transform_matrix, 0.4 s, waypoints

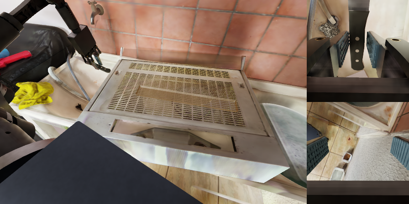R 355 -499 259, 30 -1 -95, 60 -77 20, 84. L 531 667 84, 26 3 -97, 96 12 26, 26. Base. Head 32 47. Camera 100 31 528, 58 37 -72, 54 -84 0
right matrix: 0.739 0.601 0.305 0.355 0.632 -0.775 -0.005 -0.499 0.233 0.197 -0.952 0.259; gripper: 0.084
left matrix: -0.123 0.958 0.259 0.531 0.992 0.120 0.026 0.667 -0.006 0.260 -0.965 0.084; gripper: 0.026
base: 0.000 0.000 0.000
head: 0.564 0.813

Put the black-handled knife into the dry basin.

right matrix: 0.739 0.600 0.304 0.354 0.631 -0.775 -0.005 -0.499 0.233 0.196 -0.953 0.258
left matrix: -0.140 0.958 0.251 0.536 0.990 0.139 0.022 0.667 -0.014 0.252 -0.968 -0.052; gripper: 0.020
head: 0.561 0.814
